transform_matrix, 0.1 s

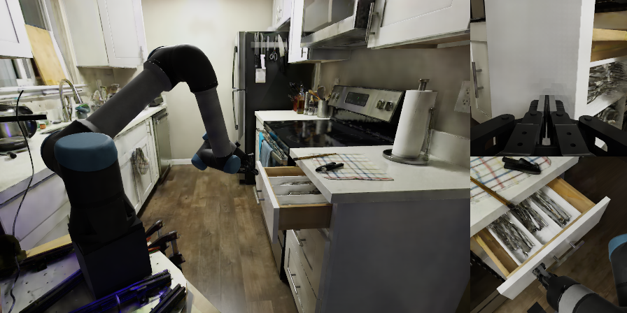R 675 48 -78, 53 -50 -69, 50 -47 73, 1. Camera -123 -589 373, 68 65 -34, 69 -72 -1
matrix: 0.683 0.499 0.533 0.675 0.730 -0.470 -0.496 0.048 0.003 0.728 -0.686 -0.078; gripper: 0.001

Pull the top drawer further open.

matrix: 0.684 0.495 0.536 0.688 0.730 -0.466 -0.500 0.036 0.002 0.733 -0.680 -0.080; gripper: 0.000
